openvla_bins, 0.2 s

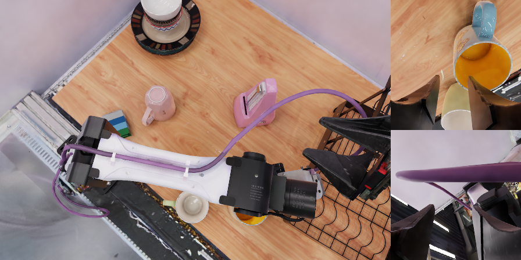R 171 11 344, -70 -54 47, -16 76 63, 46. L 130 140 598, 36 17 92, 18 95 -24, 36. Camera 763, 0 -25 -97

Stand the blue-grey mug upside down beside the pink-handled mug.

128 128 128 128 128 128 139 128 132 141 128 127 128 106
